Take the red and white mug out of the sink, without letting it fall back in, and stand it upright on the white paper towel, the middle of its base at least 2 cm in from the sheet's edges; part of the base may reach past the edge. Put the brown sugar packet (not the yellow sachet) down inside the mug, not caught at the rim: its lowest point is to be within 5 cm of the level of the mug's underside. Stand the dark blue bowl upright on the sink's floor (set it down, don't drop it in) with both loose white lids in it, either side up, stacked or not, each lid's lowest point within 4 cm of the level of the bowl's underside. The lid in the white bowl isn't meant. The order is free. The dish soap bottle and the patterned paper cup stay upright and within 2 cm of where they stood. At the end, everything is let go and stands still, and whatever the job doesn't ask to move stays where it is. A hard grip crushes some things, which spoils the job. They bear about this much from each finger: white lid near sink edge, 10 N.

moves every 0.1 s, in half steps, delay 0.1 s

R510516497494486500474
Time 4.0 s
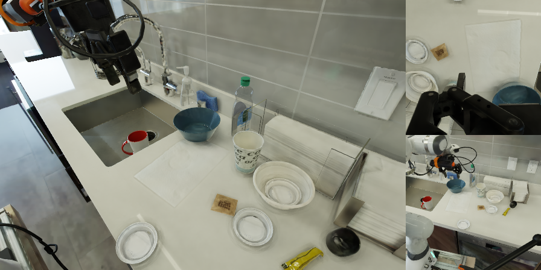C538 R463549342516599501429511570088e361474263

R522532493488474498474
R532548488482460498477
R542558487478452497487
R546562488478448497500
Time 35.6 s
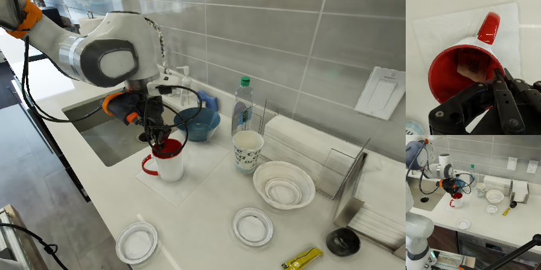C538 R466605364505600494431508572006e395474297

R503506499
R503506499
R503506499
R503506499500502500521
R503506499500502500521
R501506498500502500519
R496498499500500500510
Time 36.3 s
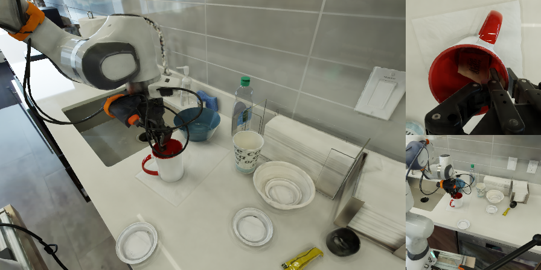C538 R467608363505600494431508572024e396474297

R495486502
R494482504
R494482504
R494482504
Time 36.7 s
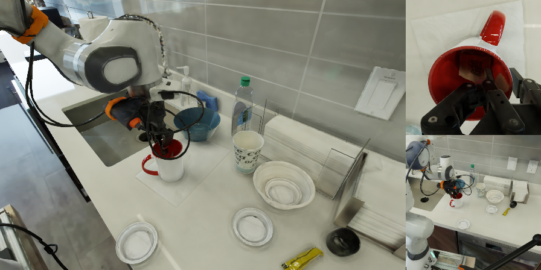C538 R468608363505600494431508572026e397474298

R493486502
R492492499
R491498497
R491502495
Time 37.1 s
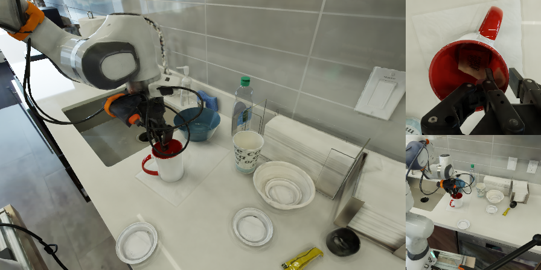C538 R468606364506600495431508572026e395474297

R492478493
R494454494
R503410492
R511372493
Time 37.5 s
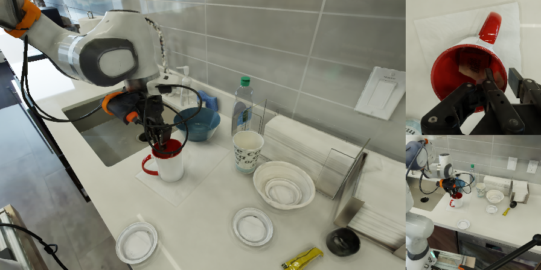C538 R467602363506600494431509572026e393473294

R531380479
R548404464503500503500
R564434450504498506500
R557468458504498506500
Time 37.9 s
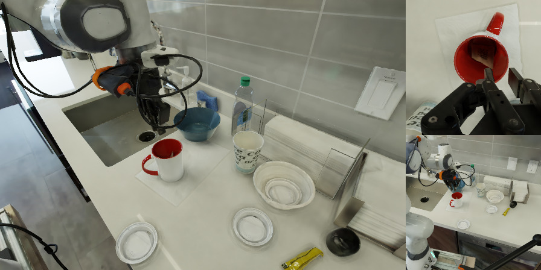C538 R471585359507600493433510573026e387471288

R563494458504496508500
R566512457504496508500
R576520452504494508500
R568522462504496506500
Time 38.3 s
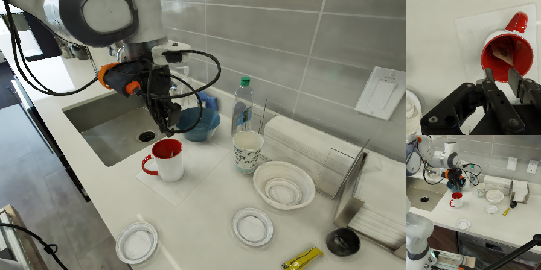C538 R478584351506600494433508574026e388471287

R574528462504496506500
R580532464505494504500
R590536459507494504500
R582534469508494503500
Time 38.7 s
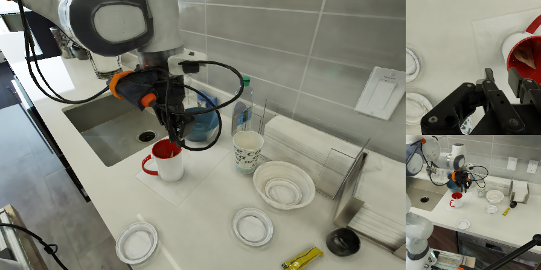C538 R486586343503600494433507574026e391472288

R588538467508496503500
R590542465506496500500
R596546459506496500500
R585540468506496500500
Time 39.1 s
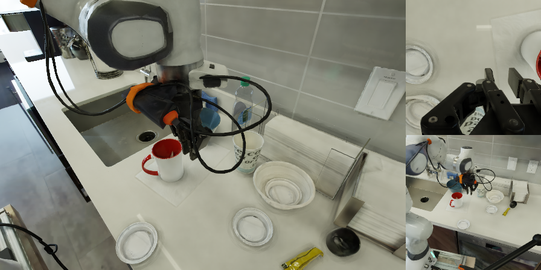C538 R494590336502600495433505574026e397473290

R586544464506494500500
R589548463506494500500
R595552457506494500500
R584546463504496499500
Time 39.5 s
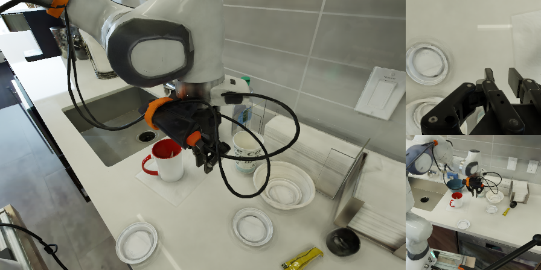C538 R502595330500600496432503574026e403475292

R587550462504496499500
R584548465505496498500
R583548467505496498500
R579544468505496498500
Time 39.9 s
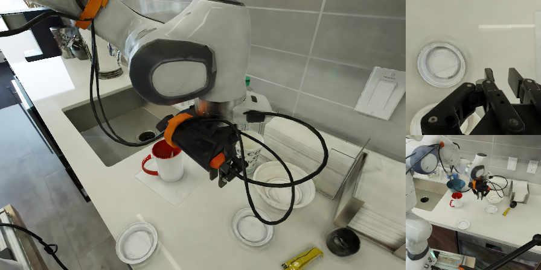C538 R510599324499600497433502574026e409477294

R571540472505494498500
R562538479505494498500
R555538483505494498500
R549536487503496497500
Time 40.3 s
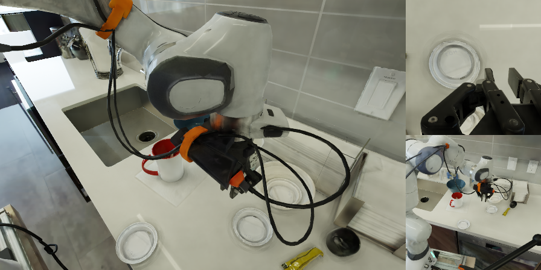C538 R515603320498600498432501574026e414480295

R544534488503496497500
R542534489503496497500
R542534489505496498500
R542532489506496496500
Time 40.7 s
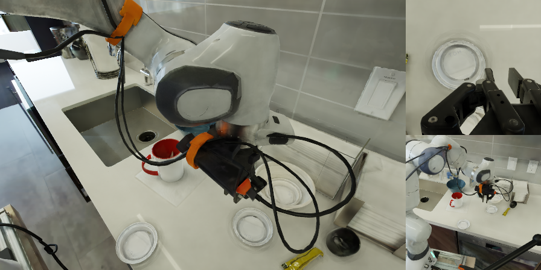C538 R516605319498600498432500574026e416481296

R539528490504496495500
R537524491504496495500
R534520495504496495500
R532518494504496495500
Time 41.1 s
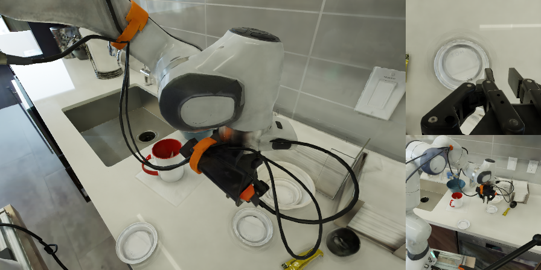C538 R517607319498600498432500574026e418482296

R532516494504496495500
R532516494503496497500
R527516495
R518514496
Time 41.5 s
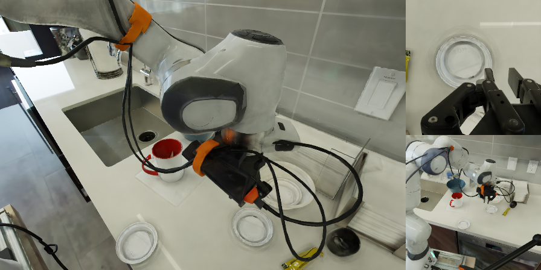C538 R520608318499600499432500573026e419483297

R511508499
R504502501
R499496502
R497494501
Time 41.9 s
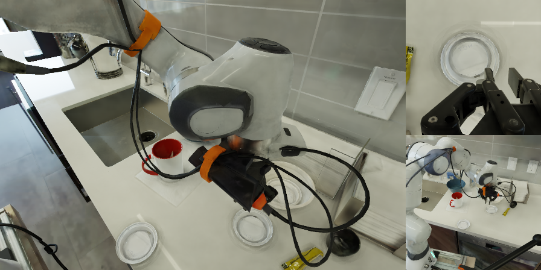C538 R522610318499600499431500572026e421484297

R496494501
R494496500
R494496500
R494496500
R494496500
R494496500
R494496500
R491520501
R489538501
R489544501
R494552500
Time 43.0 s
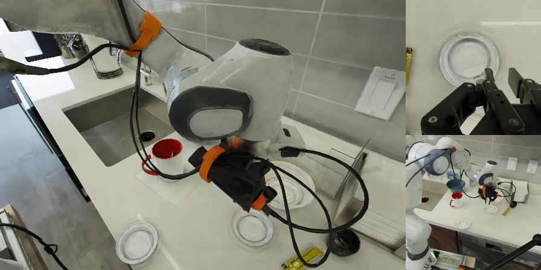C538 R520611317499600500431499573026e422484298

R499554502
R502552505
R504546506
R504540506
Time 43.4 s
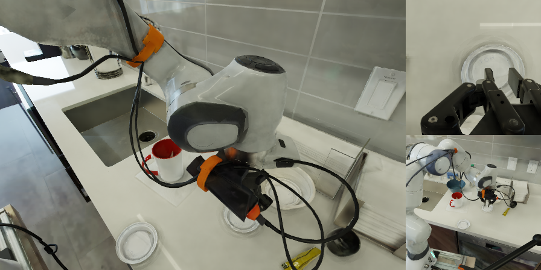C538 R520617317498600499432499573026e423485298

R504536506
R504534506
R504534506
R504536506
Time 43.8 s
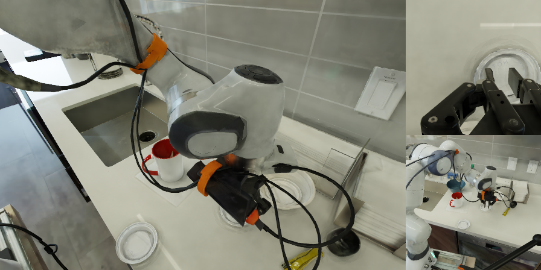C538 R520620317498600499432499573026e425487299

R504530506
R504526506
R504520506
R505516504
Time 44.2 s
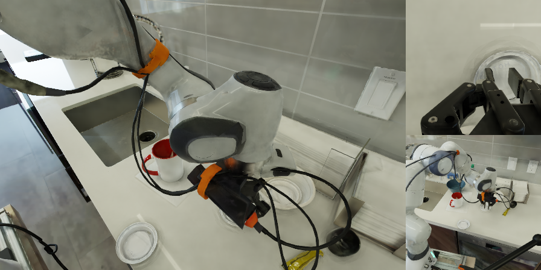C538 R520622317498600499432500573026e426487300

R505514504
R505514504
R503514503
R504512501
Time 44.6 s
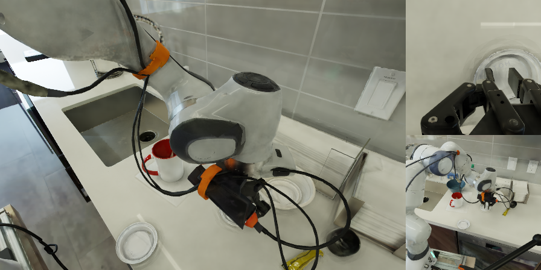C538 R520623318499600499431500573026e426488300

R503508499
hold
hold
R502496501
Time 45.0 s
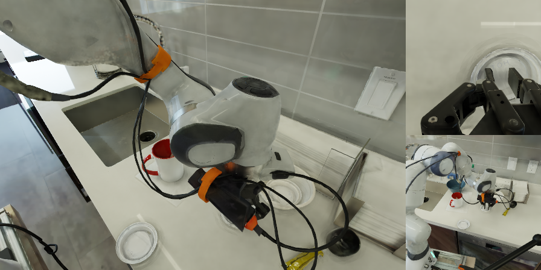C538 R520624317499600499431500573026e427489300

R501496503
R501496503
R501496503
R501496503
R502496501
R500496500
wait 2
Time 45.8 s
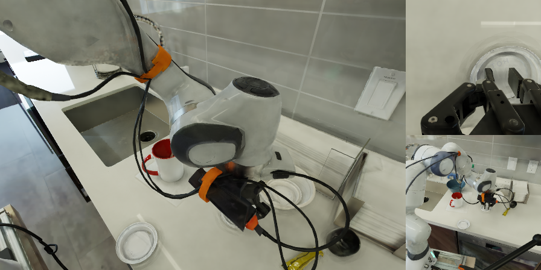C538 R521624318500600500431500572026e426488300

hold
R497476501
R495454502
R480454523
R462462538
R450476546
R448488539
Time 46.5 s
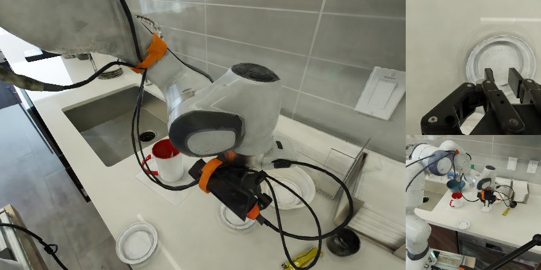C538 R520618322501600502430500572026e424486300

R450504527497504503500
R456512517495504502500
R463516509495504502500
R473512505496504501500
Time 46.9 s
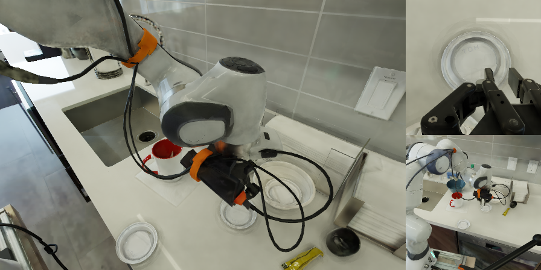C538 R515619327499600502430498571026e422485300

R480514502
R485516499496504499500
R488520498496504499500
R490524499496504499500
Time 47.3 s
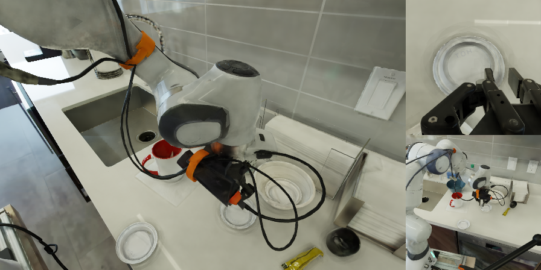C538 R514620328499600501430498571026e422485301

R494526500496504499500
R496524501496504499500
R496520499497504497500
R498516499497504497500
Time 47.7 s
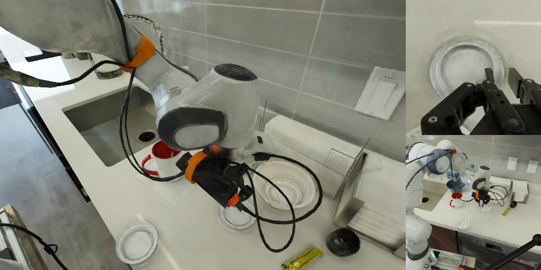C538 R513622328499600501430498571026e422486301

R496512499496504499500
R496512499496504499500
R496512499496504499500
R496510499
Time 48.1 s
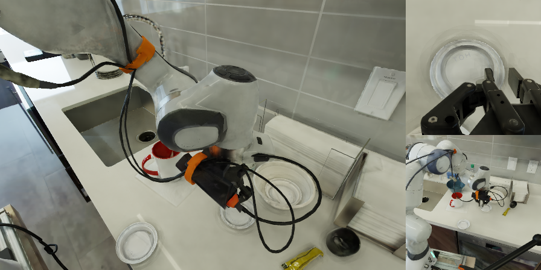C538 R513622328499600501430498572026e423486301

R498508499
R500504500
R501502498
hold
